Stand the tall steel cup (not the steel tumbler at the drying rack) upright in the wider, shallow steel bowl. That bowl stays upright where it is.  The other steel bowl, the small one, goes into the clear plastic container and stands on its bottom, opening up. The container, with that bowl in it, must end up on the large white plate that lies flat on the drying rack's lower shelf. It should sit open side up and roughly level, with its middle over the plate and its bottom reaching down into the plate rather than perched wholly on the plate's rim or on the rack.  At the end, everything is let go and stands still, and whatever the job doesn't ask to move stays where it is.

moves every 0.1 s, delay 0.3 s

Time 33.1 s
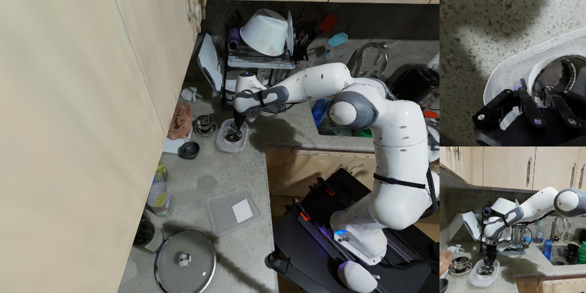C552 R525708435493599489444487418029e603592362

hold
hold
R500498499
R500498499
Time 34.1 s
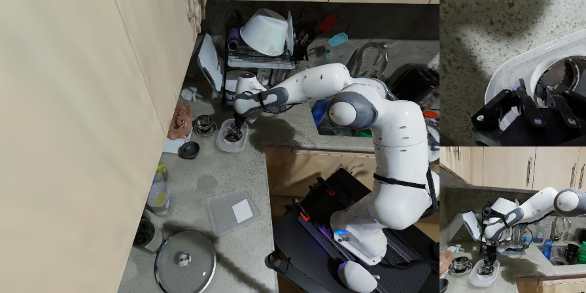C552 R525707435493599491445488418028e604591361

R492463461510492493510
R488485445515489490508
R485499436518488489500
R485505433520488490500
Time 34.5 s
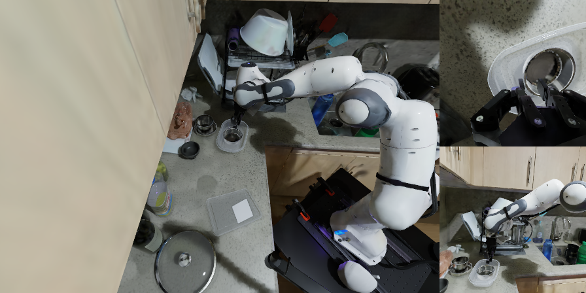C552 R523692433494600496449493415038e605584355

R487505435521488490500
R489503439520488491500
R490500443520488492500
R492499455517491494500
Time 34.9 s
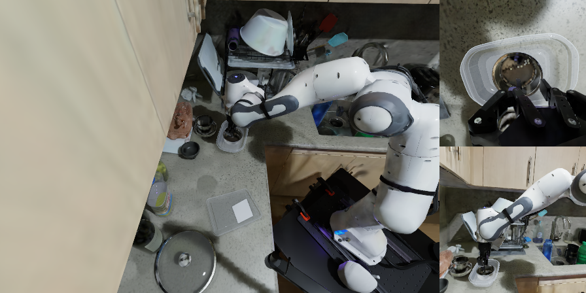C552 R515692413504599514463515408038e602578343

R495498466514493496500
R499498483509497498500
R502497496505500499500
R504497503503501500500
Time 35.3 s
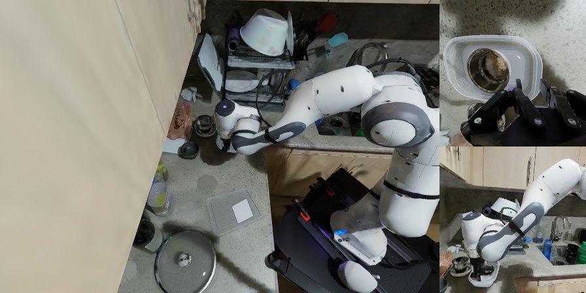C552 R511693398508595530476531408038e601574335

R503497506502502500500
R502498504
R501498502
hold
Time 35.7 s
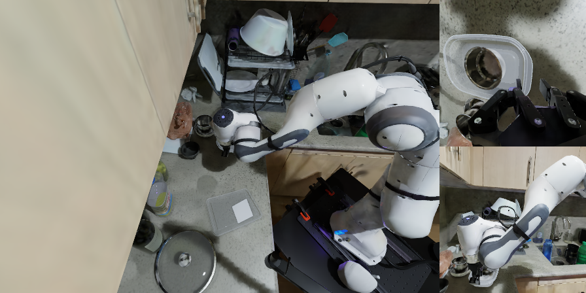C552 R511693395509593535479536409038e600573332

hold
hold
hold
hold
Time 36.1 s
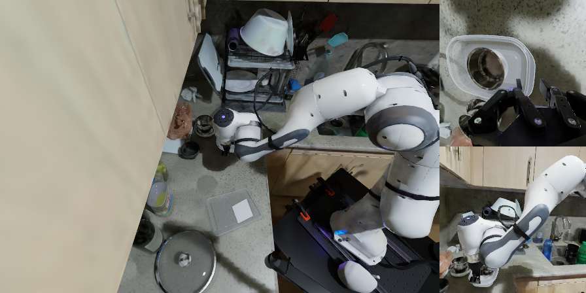C552 R511693396509593536478537410038e600573332

hold
hold
hold
hold
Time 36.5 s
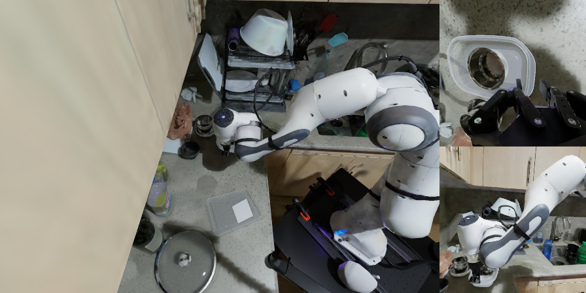C552 R511692396509593536478537410038e601573332

hold
hold
hold
hold
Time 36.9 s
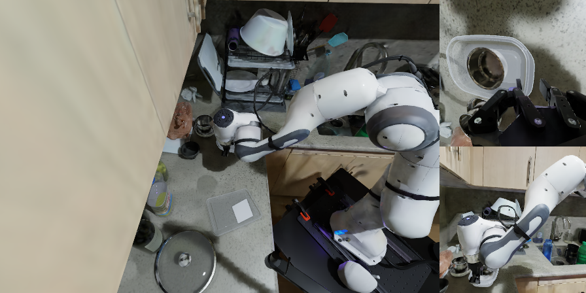C552 R511692395509593536478537410038e601573332

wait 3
R501510504
R502519508
R502528511
R500535513
R496538514
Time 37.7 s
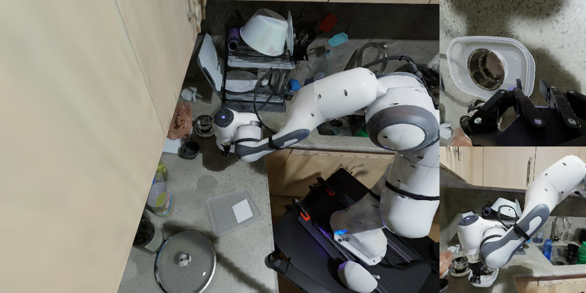C552 R512693396510593536478537410038e600573332

R495537514
R493528511
R491518508
R490510506501500503500
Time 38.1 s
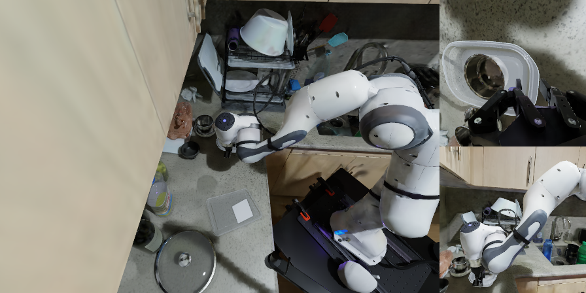C552 R515701398511593536478537410038e599575334

R489506506501500503500
R489505506501500503462
R491505505501500502462
R493505504501500501465
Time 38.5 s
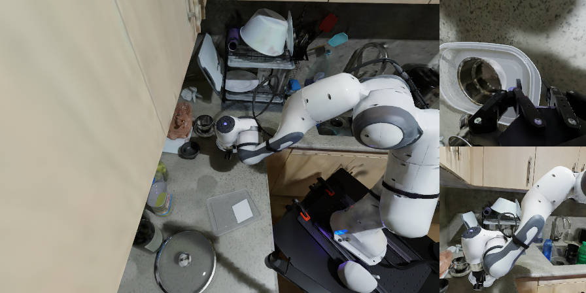C552 R515704399511593536478537410038e597577336

R495504502501500500475
R496502501500500500485
R498500500500500500494
hold
